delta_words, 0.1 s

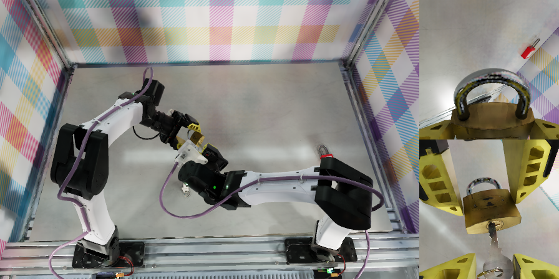R -16 799 434, -16 43 89, 65 -63 42, 23. L -49 813 493, 80 59 -8, 52 -63 58, 47. Camera 948, 0 86 51, 100 0 0

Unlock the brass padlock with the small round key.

R right 16 near 5 tipaway 1 cw 2 tipright 2 close 23 L left 5 down 2 away 6 tipaway 1 ccw 1 tipleft 1 close 45
